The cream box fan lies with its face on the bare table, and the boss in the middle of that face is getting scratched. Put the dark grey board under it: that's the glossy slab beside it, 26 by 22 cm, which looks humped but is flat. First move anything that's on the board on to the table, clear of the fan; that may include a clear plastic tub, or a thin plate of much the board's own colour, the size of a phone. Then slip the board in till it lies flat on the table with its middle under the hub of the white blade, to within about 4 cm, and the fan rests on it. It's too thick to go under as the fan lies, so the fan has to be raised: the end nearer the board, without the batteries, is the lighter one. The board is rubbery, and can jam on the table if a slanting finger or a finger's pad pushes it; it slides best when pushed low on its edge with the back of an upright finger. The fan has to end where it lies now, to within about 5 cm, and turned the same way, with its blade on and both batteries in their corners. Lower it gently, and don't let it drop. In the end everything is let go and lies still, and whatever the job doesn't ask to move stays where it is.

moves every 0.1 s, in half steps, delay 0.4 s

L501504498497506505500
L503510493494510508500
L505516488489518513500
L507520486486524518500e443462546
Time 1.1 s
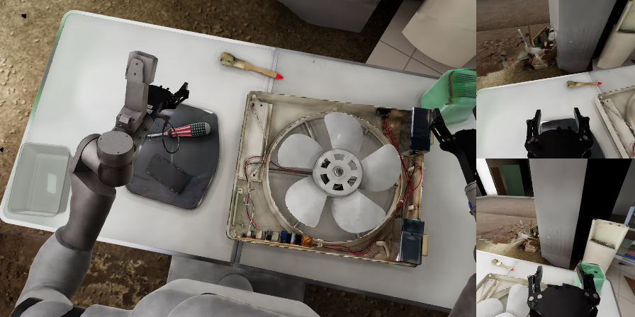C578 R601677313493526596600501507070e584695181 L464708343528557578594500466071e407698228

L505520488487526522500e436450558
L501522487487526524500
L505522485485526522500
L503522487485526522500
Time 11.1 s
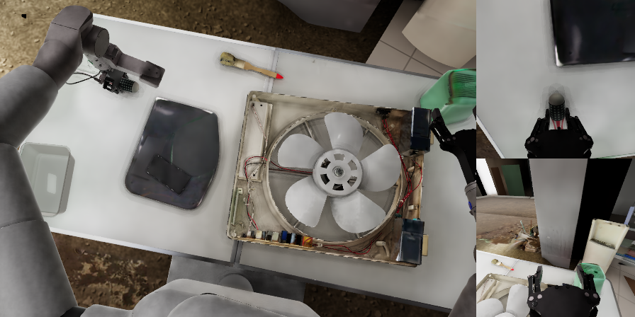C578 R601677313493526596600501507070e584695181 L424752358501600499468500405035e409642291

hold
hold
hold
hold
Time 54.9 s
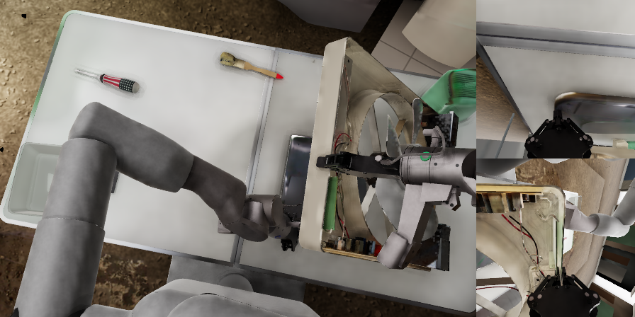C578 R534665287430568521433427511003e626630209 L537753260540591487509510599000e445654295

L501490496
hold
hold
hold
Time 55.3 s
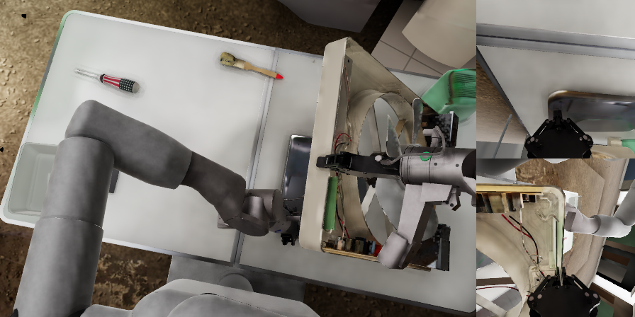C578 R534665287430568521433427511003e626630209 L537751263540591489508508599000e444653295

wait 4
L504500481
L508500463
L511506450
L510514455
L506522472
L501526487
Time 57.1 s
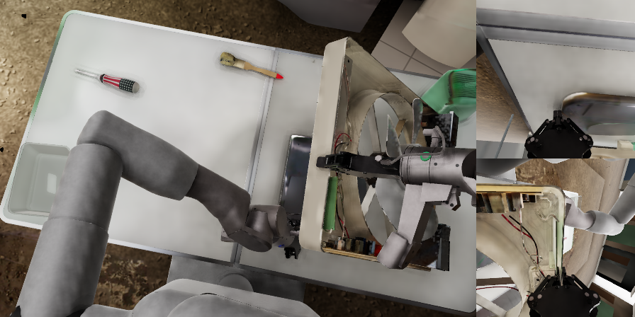C578 R534665287430568521433427511003e626630209 L538754256540591488509509599000e446659293

L503502538
L501502529e491506498
L500492518e487506499
L502480508
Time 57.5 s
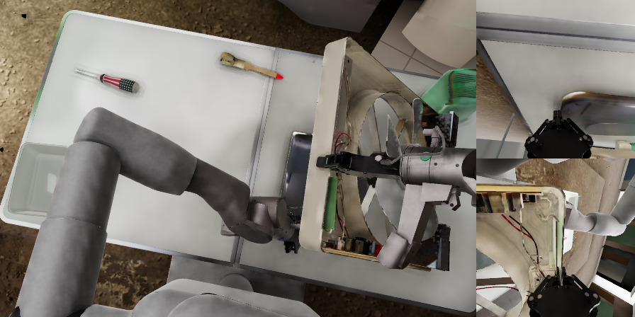C578 R534665287430568521433427511003e626630209 L539754260540591487509510599000e446658294

L502484501
L501492498
hold
hold
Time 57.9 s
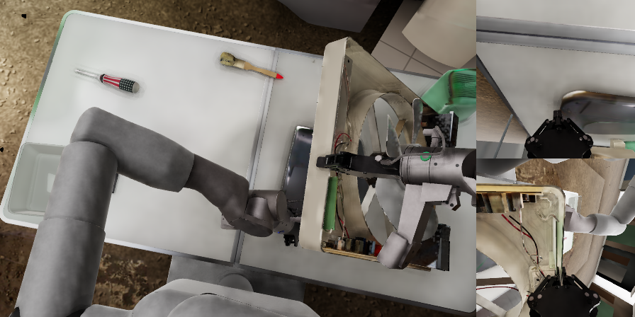C578 R534665287430568521433427511003e626630209 L539752262540591489508508599000e444657294

hold
hold
L481492509
L461484517
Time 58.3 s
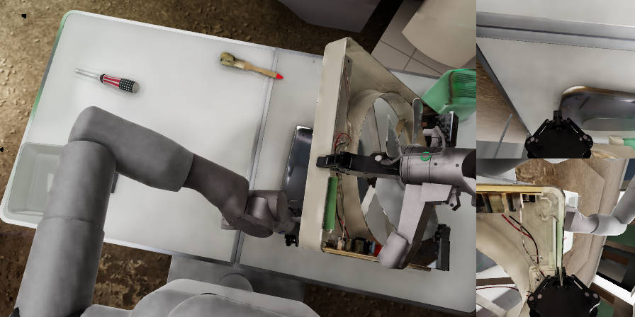C578 R534665287430568521433427511003e626630209 L538751262540591489508508599000e442656294

L445484527
L437486529500500502500
L437488527501498504500
R492508502499500496497 L437490527501498504500
R484516504499500494497 L433492528501498506500
R478520503498498492497 L429494531501498506500
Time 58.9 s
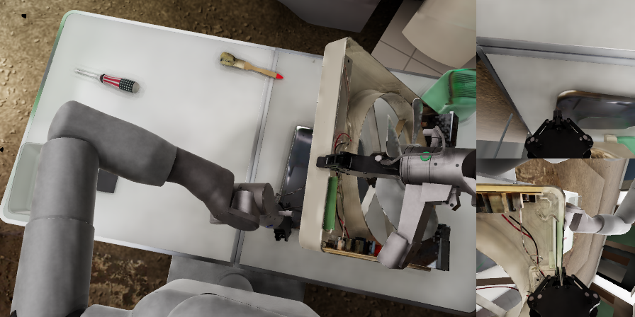C578 R534665287430568521433427511003e626630210 L528748268540591490508508599000e433651295

R485516499 L457496518
R482522500498498492497 L458496520501498504500
R472530505498500490497 L444494524
R466538504499500488497 L429494531501496504500
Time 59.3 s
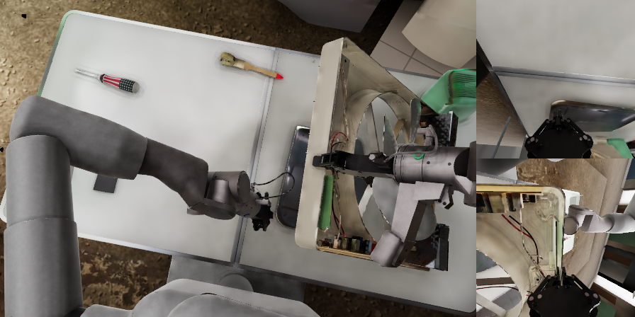C578 R532667288432570521431429512003e626629212 L516746272537592491507508599000e424646295

R480526501498498492497 L455498519
R477528499498498490497 L457496518501498504500
R470540505497500486497 L443494522501500504500
R464548504498498484497 L429494531501498506500
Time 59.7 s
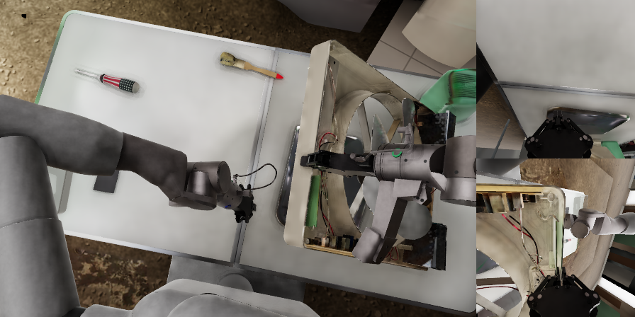C578 R526672288436574520427433512003e624628219 L504745278535593492504507600000e415641293

R478532501498498490497 L455496519
R480532501498498490497 L458496520501498504500
R474542504499500486497 L444494524501498504500
R468550503498500484497e473514558 L431494531501496504500
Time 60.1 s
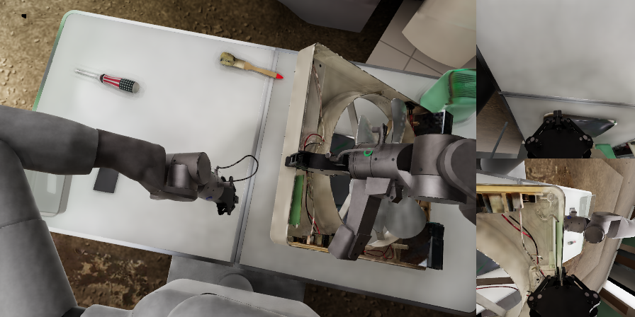C578 R521677289441579519422438513003e622628226 L495744282533594492504507600000e408637290

R482534502498498490497e482516537 L457496518
R482536502498498490498 L457496518501498504500
R477546506499500486497 L444494524501498504500e458500469
R472554505498500484497 L431494531501496506500e450502461
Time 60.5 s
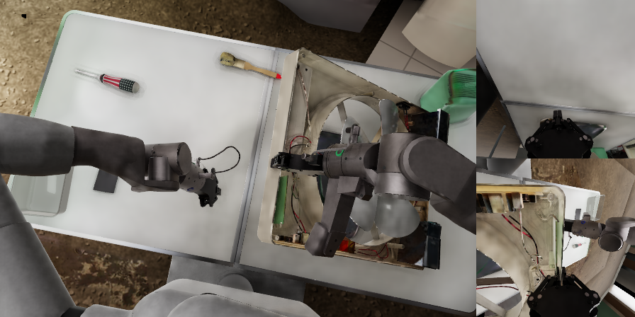C578 R515684290447583518418445514003e618628235 L484743287530595493502506600000e401633286

R484534502500500490497 L457498518
R484538502499500488497 L458496522
R479552505498500484497 L443494528499498504500
R476556504496498484497 L436496532501496506500
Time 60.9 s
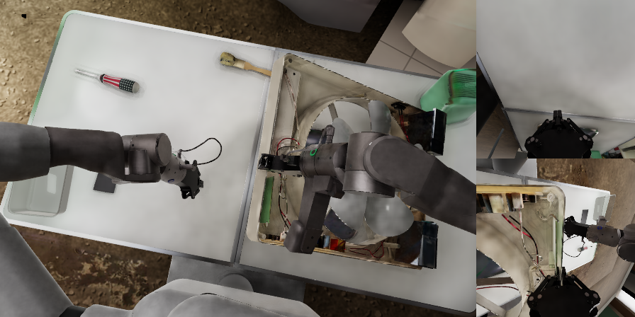C578 R510692291453587517414451514003e613629244 L474741291528596494501506600000e394631281

R476560504496498482497 L453496526e473506472
R474568504497500480497 L463498517500496502500e478510475
R480554503498500484497e456520539 L476500512
R482556502499498486498 L487502505
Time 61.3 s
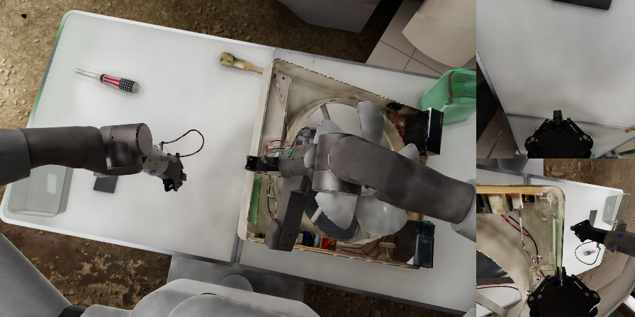C578 R505701291461591515410459515003e605631254 L463740296525597495500505600000e387630275

R480566503498498484498 L495502503
R484556502498500484497
R486558501498500484497
R486568503498498482497
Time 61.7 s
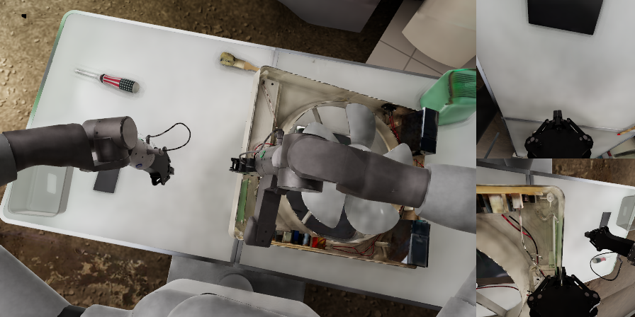C578 R501710292469594514407467515003e597633261 L459740298525597495498505600000e385630272

R488556503498498484497e446504525
R492552502499500486497e450500522
R494550501501500485497
R497542503501500487497
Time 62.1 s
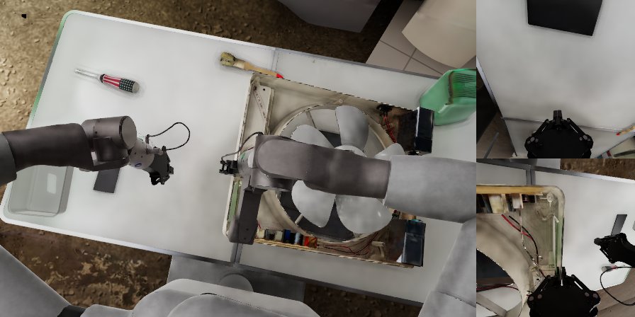C578 R496724293480597512404479516003e585637268 L459740298525597495498505600000e385630272

R499536502500498490497
R499532502500498490497
R500526500500500492497
R500522500501500494497
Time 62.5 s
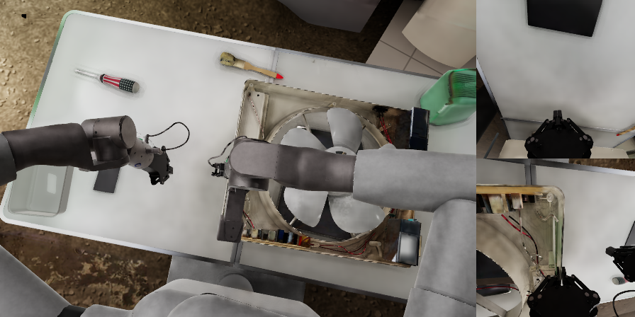C578 R494732293488599511402486516003e577639271 L459740298525597495498505600000e385630272

R502520501501498494497e481498505
R502518501501498494497e481496505
R502514501501500494497
R502516501501500494497
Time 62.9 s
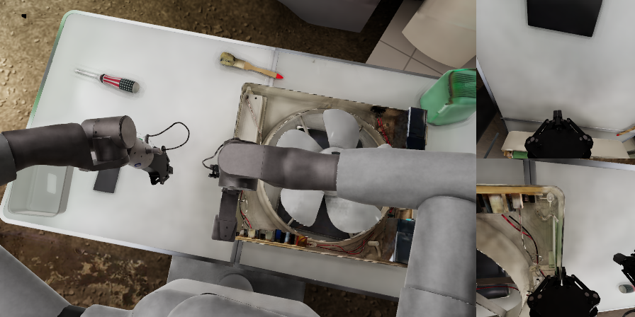C578 R493736293491599510402489516003e573640272 L459740298525597495498505600000e385630272

R502518501501500494497
R502512501
R504506501
R504502501
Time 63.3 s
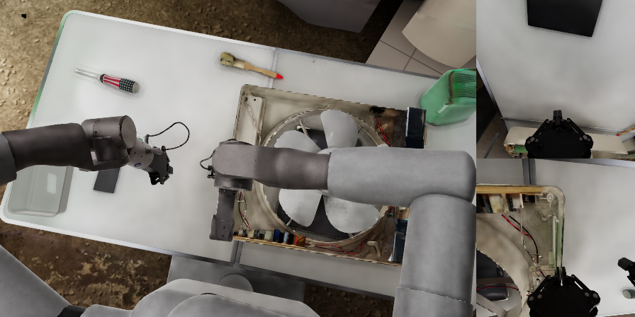C578 R493740293494599510402492516003e570641273 L459740298525597495498505600000e385630272

R504502501
R504502501
R504502501
R504502501
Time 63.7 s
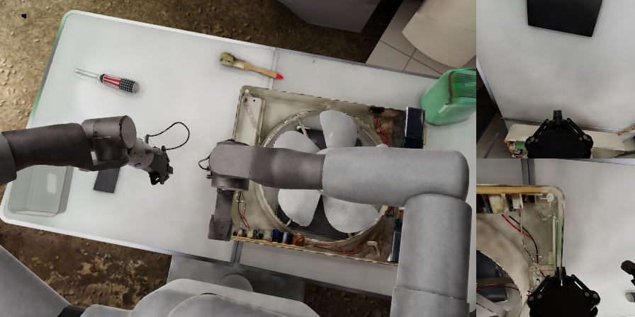C578 R493740293495599510402493516003e569641273 L459740298525597495498505600000e385630272

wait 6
R500500500500500500534 L500500500500500502540
R500500500500500500534 L500500500500500502540
R500502498500500500525 L502498500500500500540
R500502498500500500506 L502498500500500500540
L502498500500500500528
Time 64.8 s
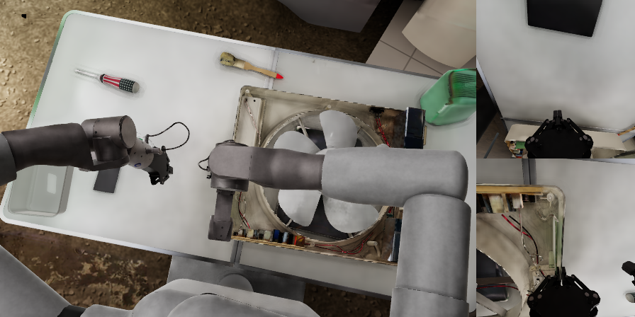C578 R493740293496599510401494516020e568642273 L458740298524597495498505600019e385630272

L502498500500500500514
hold
hold
hold
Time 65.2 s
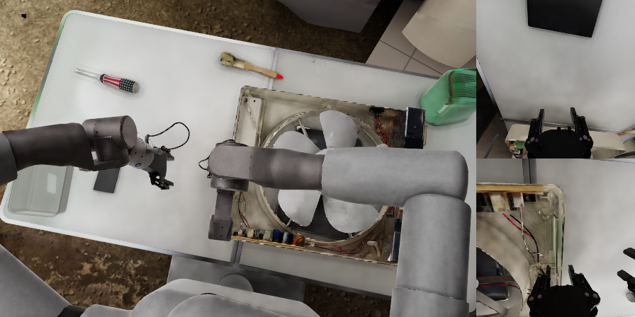C578 R493740294496599510402494516035e568642273 L459740298524597495498505600069e385630272

hold
R500484500
R502466500
R503444503
R505436505
R503446505
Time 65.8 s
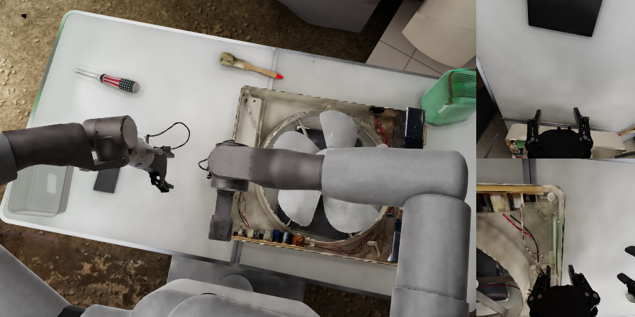C578 R493739293496599510401494516035e569640273 L459740298524597495498505600070e385630272

R503456505
R505462503e502458500
R503466503e500454500
R506472507
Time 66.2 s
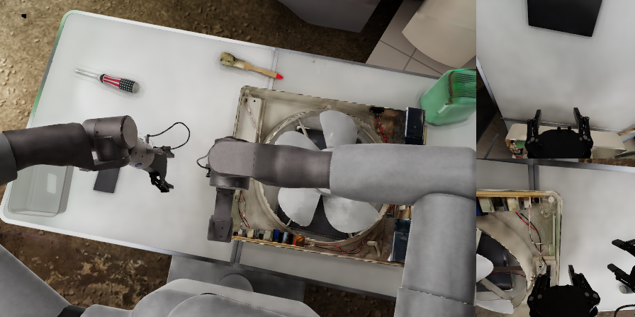C578 R494728293496599510401494516035e571634273 L459740298524597495498505600070e385630272

R502478501
R502484500
R502486501e498472499
R503486503e496468499
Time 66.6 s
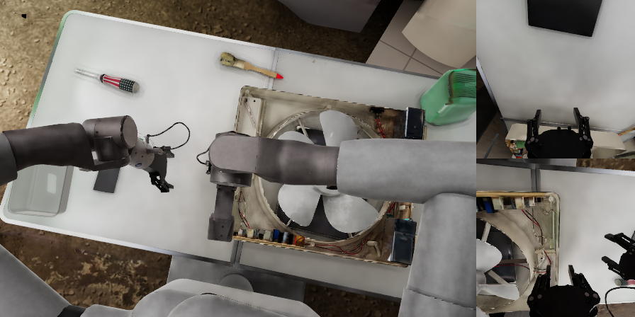C578 R494723293496599510401494516035e571629273 L459740298524597495498505600070e385630272

R503482505
R502484501
R502490500
R502494501
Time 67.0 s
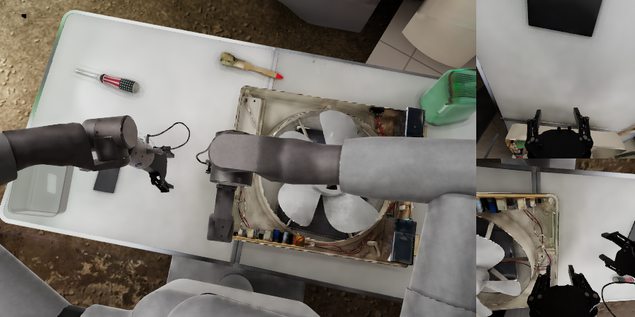C578 R494720293495599510402494516035e571625273 L459740298524597495498505600070e385630272

R502498500
R500498500
hold
hold
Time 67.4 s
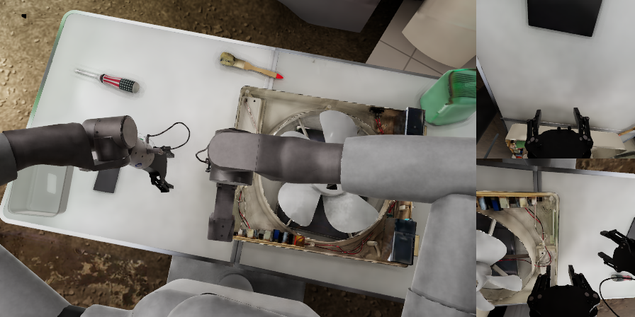C578 R494718293496599510401494516035e571623272 L459740298524597495498505600070e385630272

hold
hold
hold
hold
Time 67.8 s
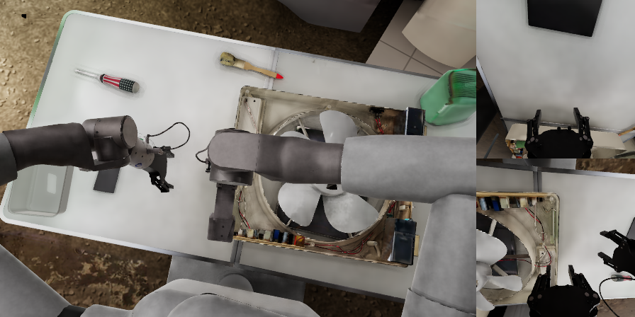C578 R494718293496599510401494516035e571623272 L459740298524597495498505600070e385630272

hold
hold
hold
hold
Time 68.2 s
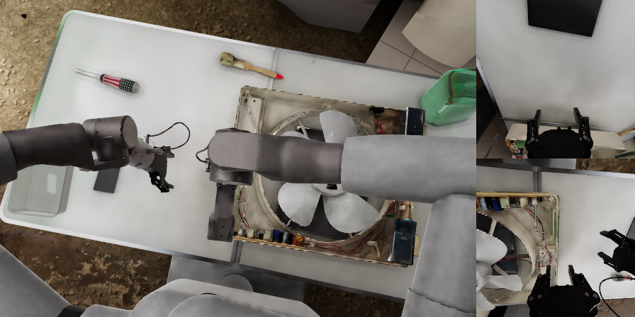C578 R494718293496599510401494516035e571623272 L459740298524597495498505600070e385630272

hold
hold
hold
hold
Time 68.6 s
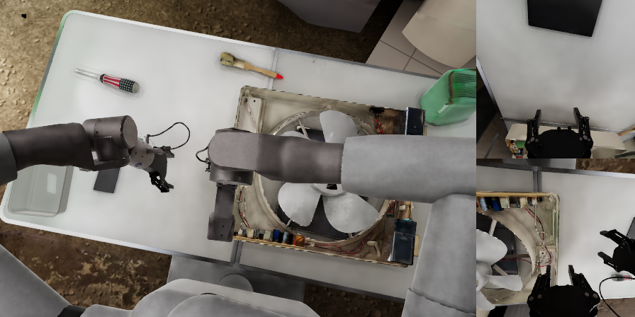C578 R494718293496599510401494516035e571623272 L459740298524597495498505600070e385630272

done
